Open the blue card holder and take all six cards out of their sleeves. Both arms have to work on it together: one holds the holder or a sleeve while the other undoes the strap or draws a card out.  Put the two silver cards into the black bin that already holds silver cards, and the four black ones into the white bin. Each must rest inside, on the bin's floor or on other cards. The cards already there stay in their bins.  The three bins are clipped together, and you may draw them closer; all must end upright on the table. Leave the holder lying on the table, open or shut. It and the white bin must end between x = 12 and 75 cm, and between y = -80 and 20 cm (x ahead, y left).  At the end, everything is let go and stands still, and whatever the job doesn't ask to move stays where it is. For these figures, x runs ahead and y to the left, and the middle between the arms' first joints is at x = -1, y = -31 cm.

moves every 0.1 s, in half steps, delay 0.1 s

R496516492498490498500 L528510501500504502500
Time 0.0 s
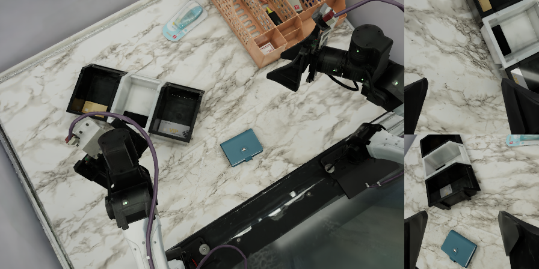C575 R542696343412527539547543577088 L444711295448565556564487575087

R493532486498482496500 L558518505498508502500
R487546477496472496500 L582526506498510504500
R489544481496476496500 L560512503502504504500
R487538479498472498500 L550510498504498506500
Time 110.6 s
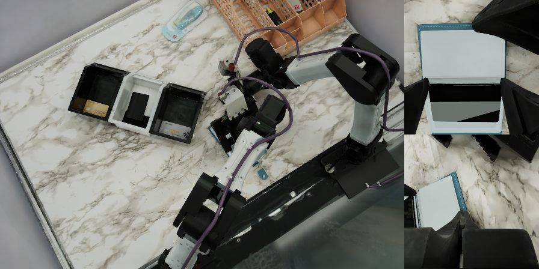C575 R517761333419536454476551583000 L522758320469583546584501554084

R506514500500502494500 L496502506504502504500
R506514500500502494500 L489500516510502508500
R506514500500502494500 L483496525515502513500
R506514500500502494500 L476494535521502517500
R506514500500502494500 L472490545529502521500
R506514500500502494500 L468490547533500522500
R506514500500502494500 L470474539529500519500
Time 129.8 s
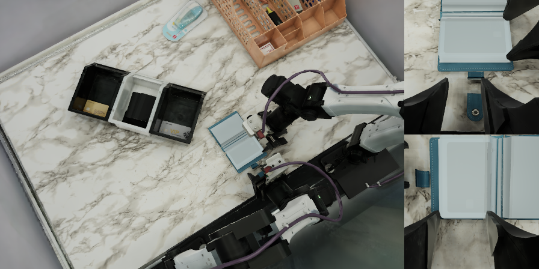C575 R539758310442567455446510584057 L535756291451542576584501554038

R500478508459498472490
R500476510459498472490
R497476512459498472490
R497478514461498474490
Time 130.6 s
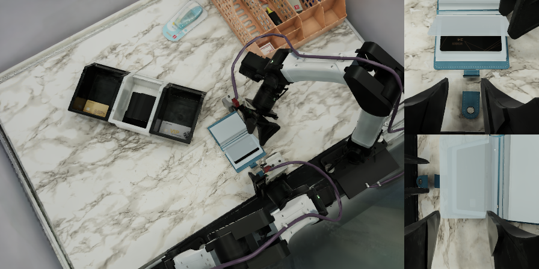C575 R537754313459556428456558569057 L535756292452543576585500553038

R502488506 L480506535
R502490506 L480506533
R500490508 L485504527
R500490508 L487502525
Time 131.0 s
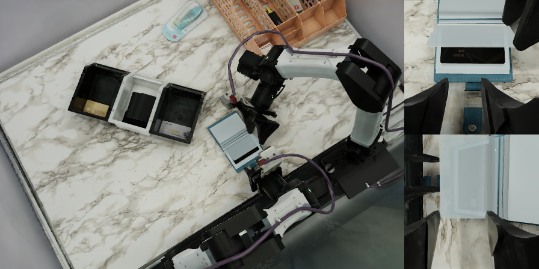C575 R537754313460554426457561567057 L533757296451544576584501554038

R500490508 L489502526
R502490504 L483502525
R506492498 L481502527
R506494496498500494490 L481500527
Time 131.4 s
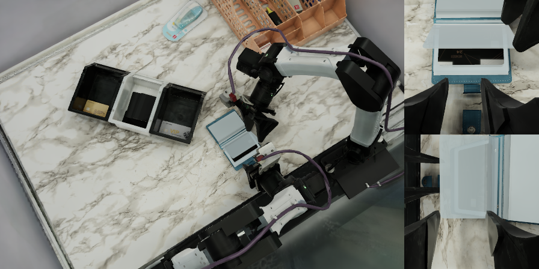C575 R536754315460554426455559567057 L532757298452544576585501553038

R506496496 L487500521
R504496496 L491500518
R504498496 L491500512
R502498496 L491500512
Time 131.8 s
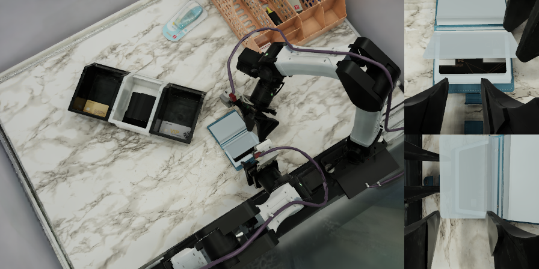C575 R537753315461554426456560567057 L531757300452544576585501553038

L490500510
L490500510
L490500510
L494498508
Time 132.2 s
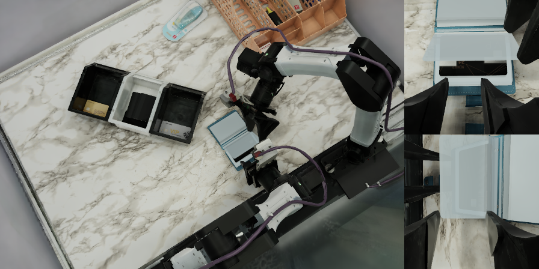C575 R537753315461554426456560567057 L530757300452544576585501553038

L498498506
hold
hold
hold
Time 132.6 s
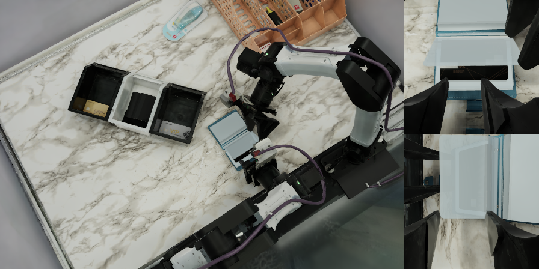C575 R537753314461555426457561567057 L530757301452543576585501553038

hold
hold
L492500510
L485500519
R500500500500500502514 L477500527500498500500
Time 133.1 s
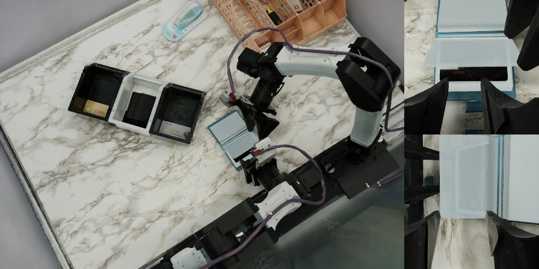C575 R537753314461555426457561567057 L529757301451543576585502553038

R500500500500500502513 L476496533
R521490515500500502512 L489492526
R543480528 L499492516
R542478542504508508460 L508494506
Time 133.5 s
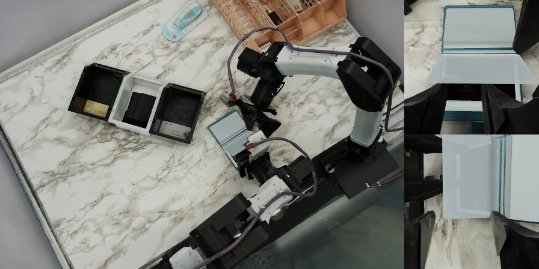C575 R538752315461554426457561567069 L525757306449543575584503555038

R530478549507514514460 L508498502
R508484546513518523460 L497488516498502498500
R494488544515520527469 L488478534496500496500
R480494549517524531473 L480474549492500494500
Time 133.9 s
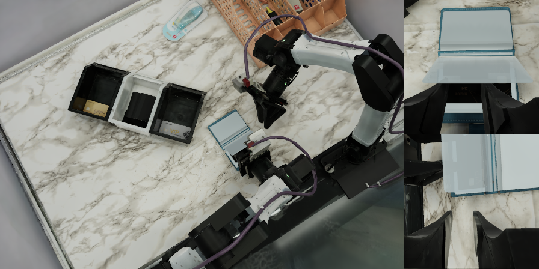C575 R543749322452555432461556573019 L525756307450542576584503554038

R469492555518526535489 L477476557488500489500
R461490558516530537500 L483490557485504487500
R459486560516530539500 L491500560481506483500
R464488546511522531500 L497510562479508479500
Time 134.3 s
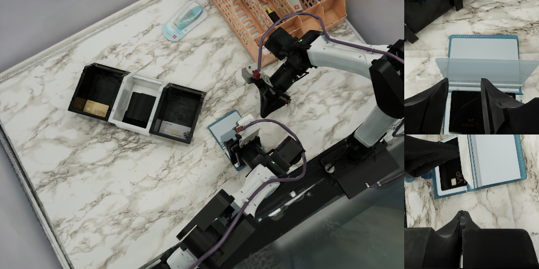C575 R542748328437554444465544582000 L517753314447546572582505557038

R468490533507514522500 L499516564479508475500
R473492521503506516500 L516512541473506469540
R481496511499502512500 L531508515470504463540
R465500514490510510500 L546506494464502460538
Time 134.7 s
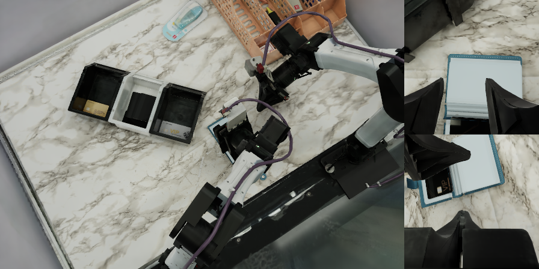C575 R539747332429551451468538587000 L513753322451556567582503558063

R445506519479518511500 L543514476458498458511
R429516523472526509500 L536522468454494458507
R423526518466528506500 L530528463452490458500
R424534500474520505500 L532536461452490458500
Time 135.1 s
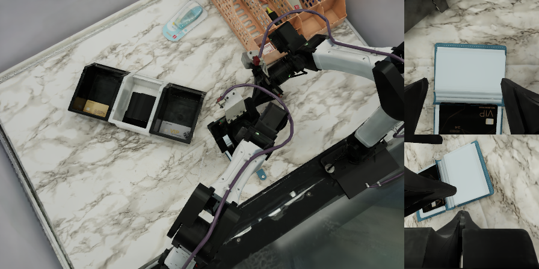C575 R534748335423546455475544586000 L517752322461572558581497558087

R427530487484510507500 L534544460454490460500
R441522487492504508500 L532544463459492468500
R454526492498502506500 L527538471469494477500
R466532498 L525526481479496483500
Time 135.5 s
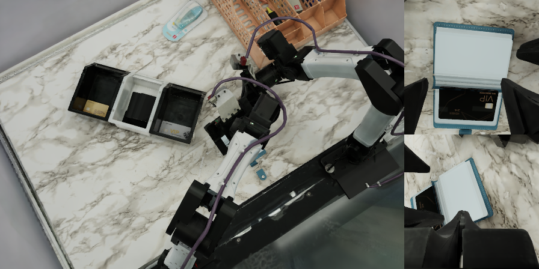C575 R525752333420540455480552583000 L519754318470585544578496562087

R476534499 L523518489487496487500
R482538497 L520516493488496489500
R486534499 L518514497490496490500
R486536501 L514514497492496492500
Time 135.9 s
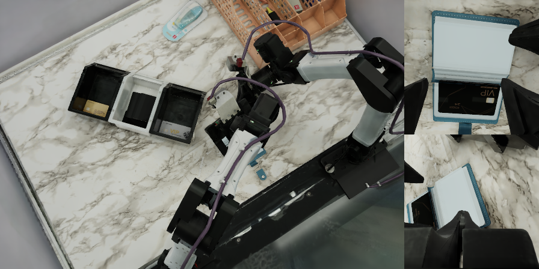C575 R523754333419539456480553582000 L520756317473588540578496563087

R488538499 L508510494494498494500
R488538499 L502506496
R488538497
R488534497
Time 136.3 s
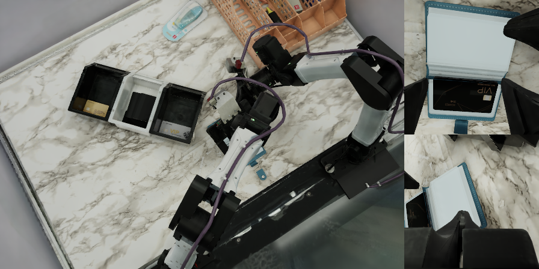C575 R522757333419538456480553582000 L522757316476590536577495564087

R490528500
R492524500
R492522500
R492522500
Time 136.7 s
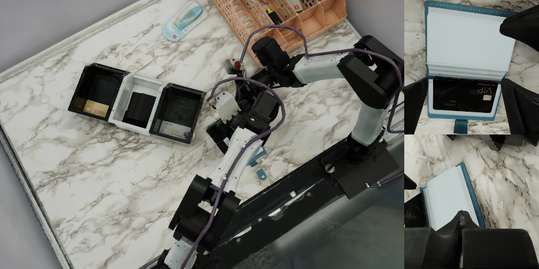C575 R522758332419538455479553582000 L522757316476590536577495564087

R494522500
R496520500
R500518500
R502518500
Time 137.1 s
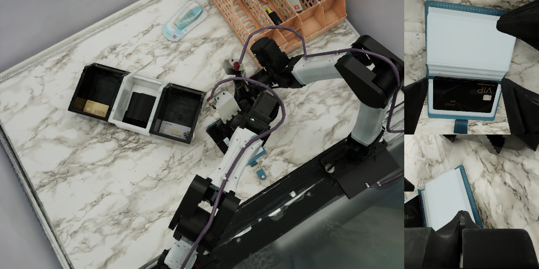C575 R520759333418537456478551583000 L522757316476590536577495564087

R504516498500502494500
R506514496498502494500
R506512494498502494500
R506512494498502494500
R506512494498500494500
R506512494498500494500
R506512494498500494500
R506512494496500494500
R506510494496500494500
R506512494496500494500
R506512494496500494500
R506510494496500494500
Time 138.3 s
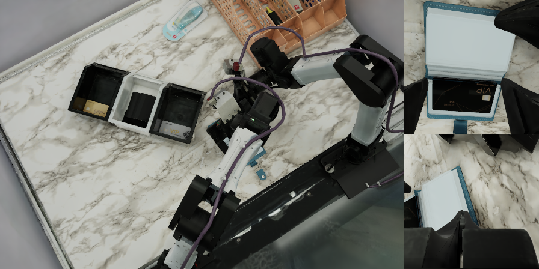C575 R520759333418537456478550584000 L522757316476590537577495564087

R506510494498500494500 L500506498500504504500
R506510494498500494500 L502510498498506504500
R506510494496500494500 L504516496496510506500
R506510494496500494500 L504522494496512506500
R506512494496500494500 L504520494496512504500
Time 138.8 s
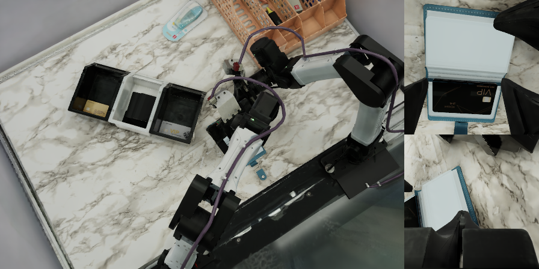C575 R520759333418537456478550584000 L522758317475590537578496563087

R506510494498500494500 L504514494498508504500
R506510494496500494500 L504512492498506502500
R506510494496500494500 L504510490
R506512494496500494500 L502510490
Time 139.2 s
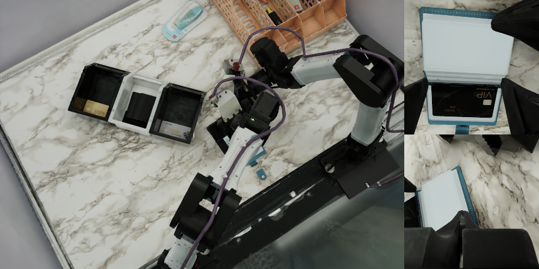C575 R520759333418537456478550584000 L522759317476589538580496560087

R506510494496500494500 L502510490
R506510494496500494500 L502508492
R506510494496500494500 L502506494
R506510494496500494500 L502504496
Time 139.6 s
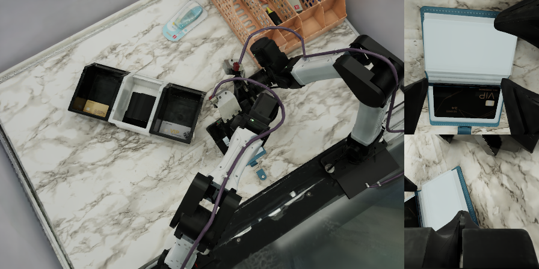C575 R520759333418537456478550584000 L521759317475589537580497560087

R506510494496500494500 L502504496
R506510494496500494500 L502504498
R506510494496500494500 L504502498
R506510494496500494500
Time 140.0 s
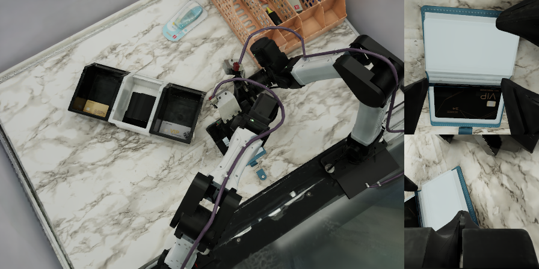C575 R520759333418537456478550584000 L521760317475590537580498560087

R506512494496500494500
R506510494496500494500
R506510494496500494500
R506510494496500494500
R506510494496502494500
R506510494496500494500 L504500500
R506512494496500494500 L508502498
R506512494498500494500 L508504498
R506510494496500494500 L506504500
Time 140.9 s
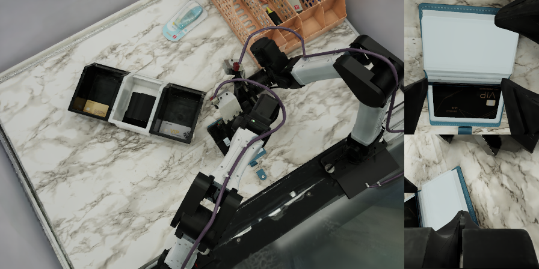C575 R520759333418537456478550584000 L522760316475590537581498559087

R506512494496502494500 L504504502
R506510494496500494500 L502502504
R506510494496500494500 L502502504
R506510494498500494500
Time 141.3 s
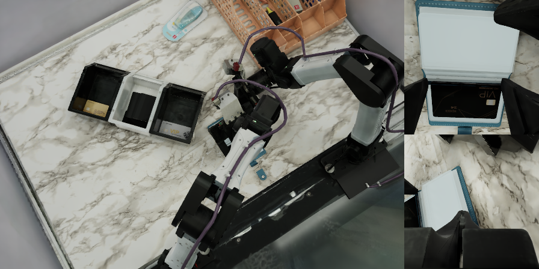C575 R520759333418537456478550584000 L522761316475590537581498559087

R506510494496500494500
R506510494496502494500
R506510494496500494500
R506510494498500494500
R506510494498500494500
R506512494496500494500
R506510494496502494500
R506510494496500494500
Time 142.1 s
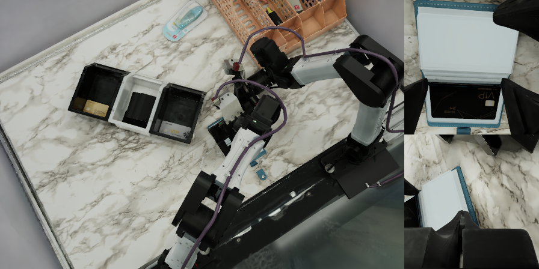C575 R520759333418537456478550584000 L523761316475590537581498559087

R506510494496500494500
R506510494498500494500
R506510494496500494500
R508512494496500494500
R506510494496500494500
R506510494496500494500 L502500500498504502500
R506510496498500494500 L504500500498508504500
R506510496 L504500500496512506500
R506510496 L506498498496514506500
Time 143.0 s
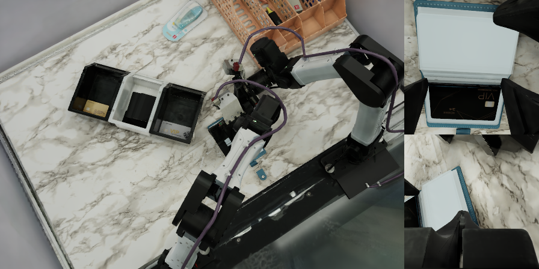C575 R520759333418537456478550584000 L523762316475590537581498559087

R506510496 L506498498496514506500
R506510496 L506494496498510504500
R506510496 L506494496498510504500
R506510496 L506496496498508502500
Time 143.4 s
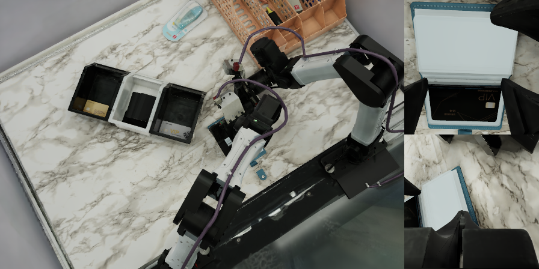C575 R520759333418537456478550584000 L523762316475590537582500557087

R506510496 L506496496498508502500
R506510496 L504496496498506502500
R506510496 L504496496498506502500
R506510496 L504496498
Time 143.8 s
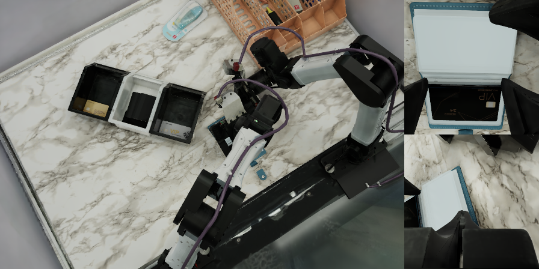C575 R520759333418537456478550584000 L523762316475589537583501555087

R506510496 L504496498
R506510496
R506510496
R506510496
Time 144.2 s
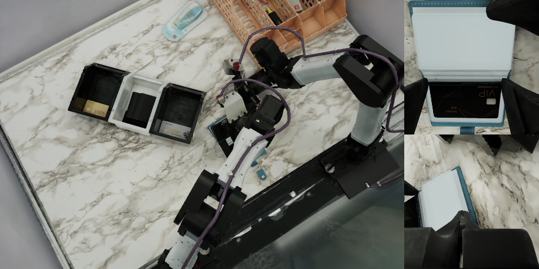C575 R520759333418537456478550584000 L523762316475590536584502554087

R506510496
R506510496 L500502502
R506510496 L502502502
R506510496
R506510496
R506510496
R506510496
R506510496
R506510496
R506510496
R506510496
R506510496
R506510496
R506510496
R506510496
R506510496
R506510496 L502502502500500498492
R506510496 L500500502500500498492
R506510496 L500500502500500500494
R506510496 L500500500500500500495
R506510496 L502500500500500500495
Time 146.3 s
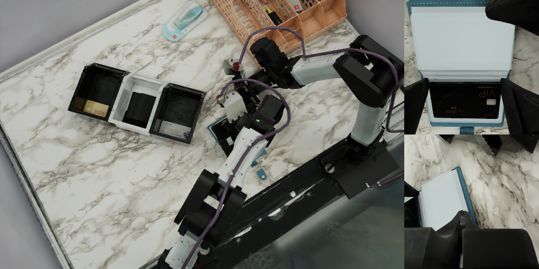C575 R520759333418537456478550584000 L524762316475590536584502554084

R506510496 L500500500500500500495
R506510496 L500500500500500500505
R506510496
R506510496
R506510496
R506510496
R506510496
R506510496
R506510496
R506510496
R506510496
R506510496
R506510496
R506510496
R506510496
R506510496
R506510496 L498494502506500502500
R506510496 L498488502510500506500
R506510496 L496482506518500511500
R506510496 L494476508525500515500
R506510496 L489472514531500519500
R506510496 L483468521535500520500
R506510496 L481466525533500518500
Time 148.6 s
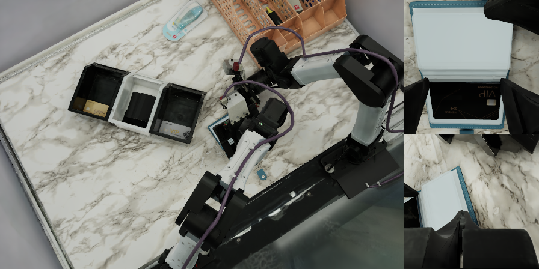C575 R520759333418537456478550584000 L524761316471586541584503553084

R506510496 L479466531531498517500
R506510496 L474466535529498515500
R506510496 L474466533529498515500
R506510496 L479472523523500513500
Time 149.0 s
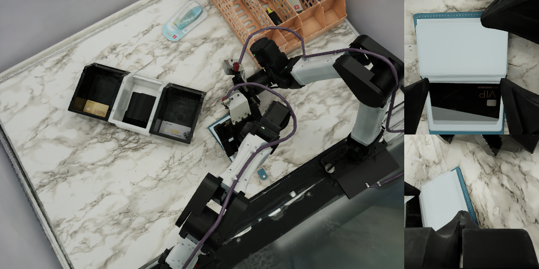C575 R520759333418537456478550584000 L523760318467582548584503553084

R506510496 L481472517520500511500
R506510496 L481472517518498509500
R506510496 L481472517518498509500
R506510496 L481472517518498509500
